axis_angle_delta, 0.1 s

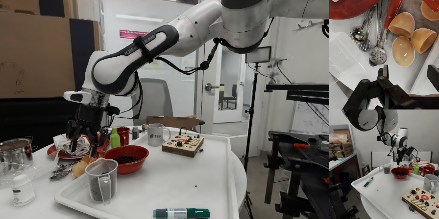R 790 134 83, 16 22 -96, -95 -25 -21, 60. Camera 335 482 322, 40 -90 -18, -92 -40 1

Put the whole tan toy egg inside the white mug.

position: 0.3 0.6 -2.1; rotation: -1.00 0.03 -0.01 1.0; gripper: 6.0
